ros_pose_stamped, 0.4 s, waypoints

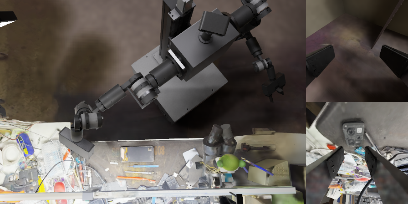R 144 -825 31, 20 -46 -87, 93 38 1, 37. L 578 396 -436, 76 -1 -65, -2 -100 -1, 86. Base. Head -52 25. Camera 329 -507 1181, -15 11 -98, 60 80 0
right_pose: {position: {x: 0.1439, y: -0.8252, z: 0.0309}, orientation: {x: 0.539, y: 0.801, z: -0.142, w: 0.217}}
right_gripper: {position: 0.0372}
left_pose: {position: {x: 0.5779, y: 0.3964, z: -0.4364}, orientation: {x: 0.908, y: -0.009, z: 0.420, w: 0.000}}
left_gripper: {position: 0.0860}
base: {forward: 0.0000, left: 0.0000, turn_left: 0.000}
head: {pan: -0.907, tilt: 0.435}

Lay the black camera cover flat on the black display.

right_pose: {position: {x: 0.1444, y: -0.8273, z: 0.0177}, orientation: {x: 0.540, y: 0.801, z: -0.142, w: 0.217}}
right_gripper: {position: 0.0158}
left_pose: {position: {x: 0.5780, y: 0.3963, z: -0.4364}, orientation: {x: 0.907, y: -0.009, z: 0.420, w: 0.000}}
